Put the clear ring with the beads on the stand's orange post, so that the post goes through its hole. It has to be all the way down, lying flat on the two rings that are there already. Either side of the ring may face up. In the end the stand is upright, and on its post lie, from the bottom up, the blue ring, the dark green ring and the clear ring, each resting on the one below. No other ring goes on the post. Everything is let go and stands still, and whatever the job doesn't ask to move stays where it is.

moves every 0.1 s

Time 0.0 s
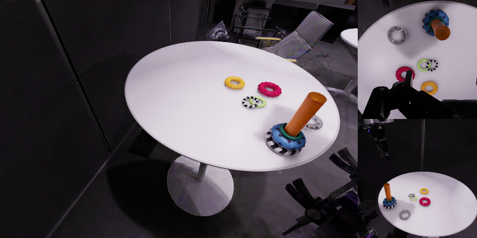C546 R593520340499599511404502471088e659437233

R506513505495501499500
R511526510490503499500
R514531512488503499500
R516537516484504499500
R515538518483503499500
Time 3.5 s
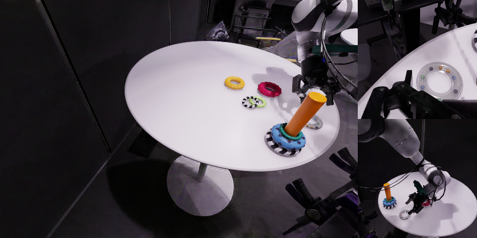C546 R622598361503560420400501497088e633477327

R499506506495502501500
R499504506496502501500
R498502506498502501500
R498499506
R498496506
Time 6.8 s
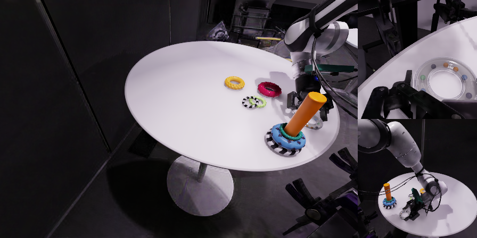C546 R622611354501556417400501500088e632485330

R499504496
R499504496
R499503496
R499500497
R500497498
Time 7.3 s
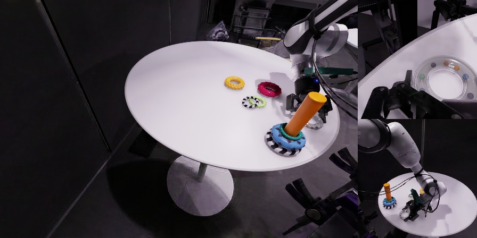C546 R621613354501557418400501499088e632485330

R500496499
R500496499
R500497500
hold
hold
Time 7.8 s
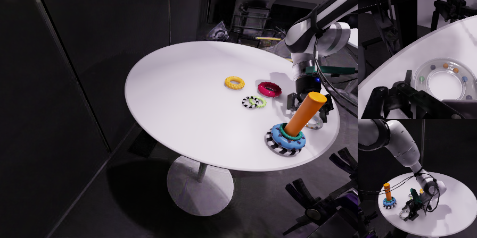C546 R621612353501557418400501499088e632484329

hold
hold
hold
R500501500499500500460
R500501500499500500460
R500501500499500500460
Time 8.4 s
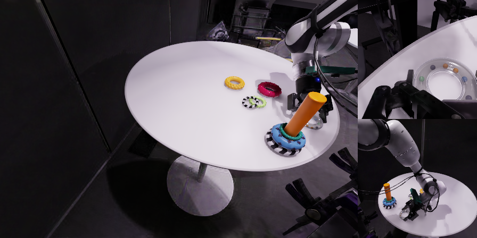C546 R621611353501557418400500499085e632483329

R500501500499500500460
R500501500499500500460
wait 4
R500485500
R500468501
R500447501
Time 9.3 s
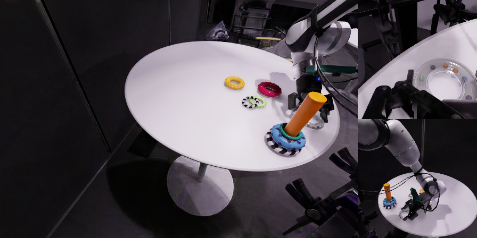C546 R621609353501556417400500499085e632482329

R500429502
R499418501
R500414497
R500415492502501498490
R500418489502501497490
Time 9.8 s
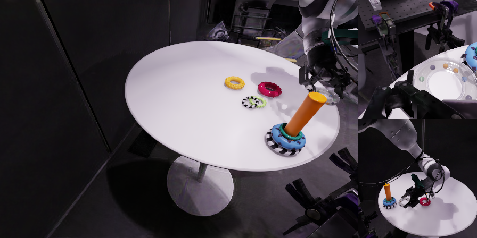C546 R618582355500556417400498498085e634469322

R491425481502501497490
R482431474502501496490
R471448468501500496490
R464463465501501497490
R463474464501501497490
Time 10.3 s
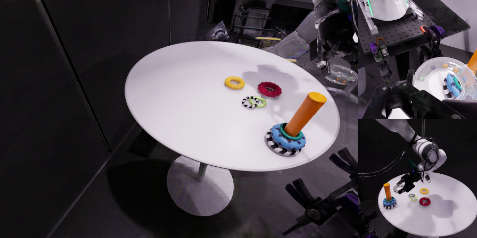C546 R610562348501556417400498497085e634456311

R463484464501502497490
R466489467501502497490
R470493471502502498490
R475496477503503498490
R480498481503503498490
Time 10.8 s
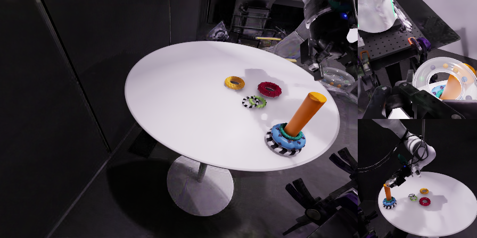C546 R598559339503554416400499496085e631453306

R484498484503503498490
R486499487503503498490
R488499489504503498490
R489499490504503498490
R491498491504503498490
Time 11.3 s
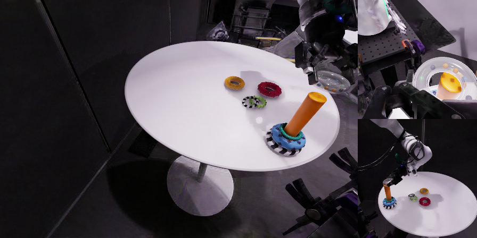C546 R592559334502554416400499497085e630452304

R491498491504503498490
R491498491503503498490
R492498492503502498490
R495498494503502498490
R497498495504502498490
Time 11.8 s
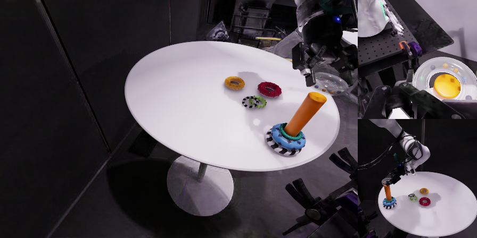C546 R590559332503554416400499496085e629451303

R498498496504503498490
R499498497504503498490
R499497497503502499490
R500498497
R500499498
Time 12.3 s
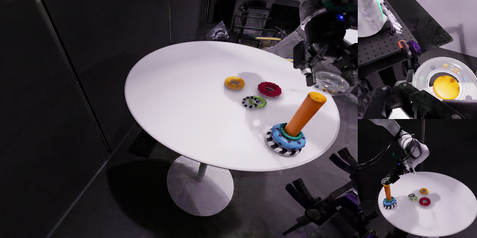C546 R590559332501557418400500499085e630450301

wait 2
R500502501
R499501502
R499501502
R499501502
R500501502
R500501502
R500501502
R496505498
R493509495
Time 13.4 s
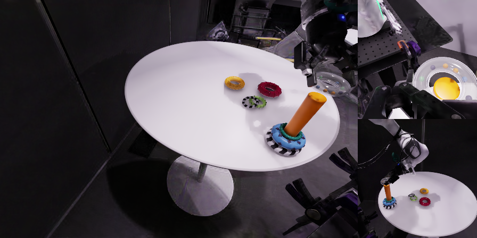C546 R589559331501557418400500499085e630449301

R492515494
R493519493
R496522494
R498524496
R499530497
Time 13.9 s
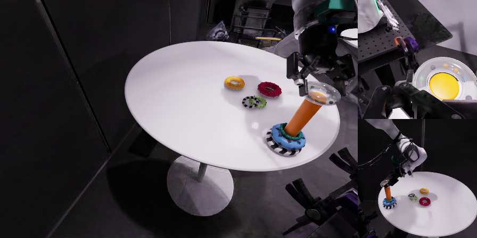C546 R587565330501557418400501499085e628451303

R500536498
R500544498
R500548497
R499538497
R499534497
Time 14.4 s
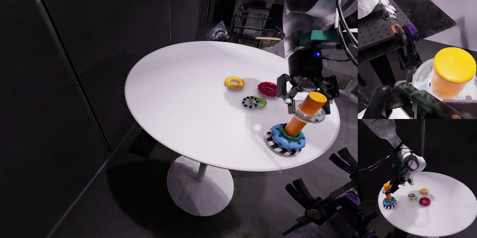C546 R588580329501557418400502500085e626457308

R499529499
R499526501
R498523501
R498520501
R497517502
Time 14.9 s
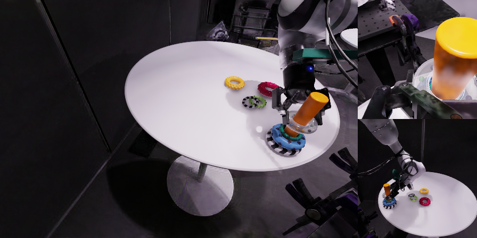C546 R588589328501557418400503500085e624461312

R497514502
R497512502
R498512502
R498512502
R498512502
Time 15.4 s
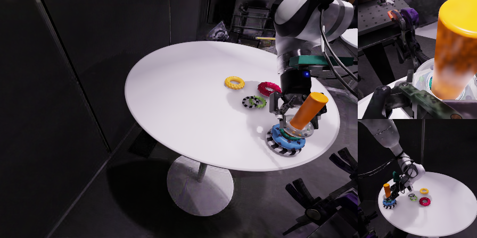C546 R588592328501557418400503500085e623463313

R498509502
R498506502
R497503502
R497502502
R498501501
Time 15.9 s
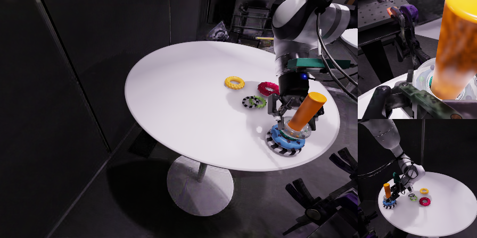C546 R588594329501557418400501499085e623464314

hold
hold
hold
hold
hold
hold
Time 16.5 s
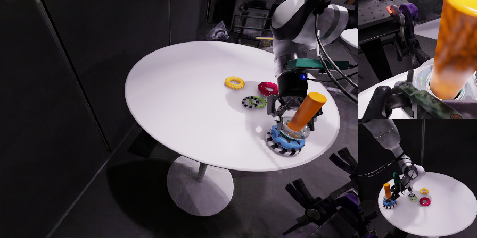C546 R587595329501557418400500499085e622465315

R501499500499500500514
hold
hold
hold
hold
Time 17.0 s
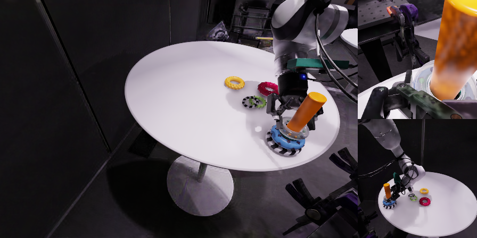C546 R587595329501557418400500499089e623465315

hold
hold
hold
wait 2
R501497508
R501494517
